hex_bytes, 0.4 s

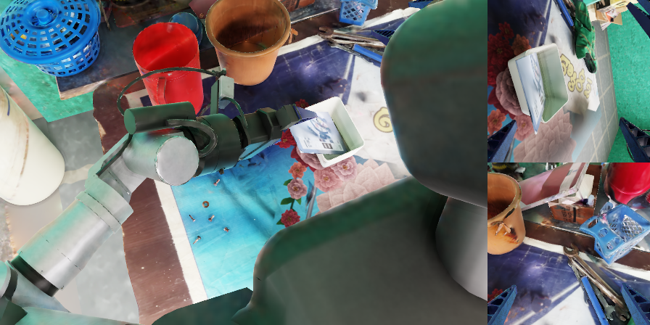R 289 639 591, -53 56 64, 77 -2 64, 103. L 89 681 374, 75 47 47, 53 -85 1, 103. Camera 842, 0 91 41, 100 0 0

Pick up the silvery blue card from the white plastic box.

8008008008008008000008486B58179057C9697000
